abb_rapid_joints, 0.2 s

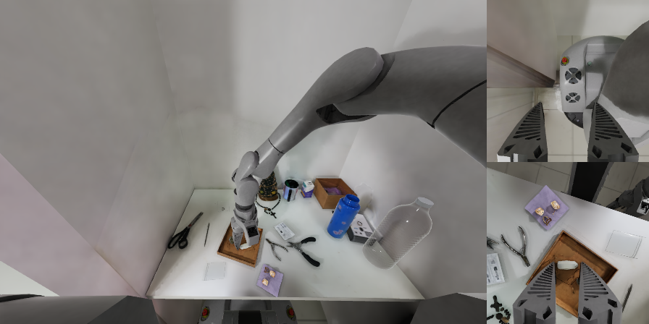R joints 43 3 -143 -100 2 17 33, 234 17 23, 0 0 -100, -30 95 0, 59. L joints 119 -1 0 -107 0 48 1, -53 224 -292, 18 0 -98, 0 -100 0, 119. Base. Camera -114 23 631, 87 0 -50, 0 -100 0
T_ROB_R: MoveAbsJ [43.3,2.9,-142.9,-99.7,1.5,17.2,33.3], vmax, fine, tool0;
T_ROB_R: g_MoveTo 59.0;
T_ROB_L: MoveAbsJ [118.6,-0.7,0.4,-106.7,0.3,47.7,0.6], vmax, fine, tool0;
T_ROB_L: g_MoveTo 119.1;
Set_base [0.0,0.0,0.0];

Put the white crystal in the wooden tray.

T_ROB_R: MoveAbsJ [43.5,2.7,-142.9,-100.0,2.1,17.2,33.5], vmax, fine, tool0;
T_ROB_R: g_MoveTo 59.6;
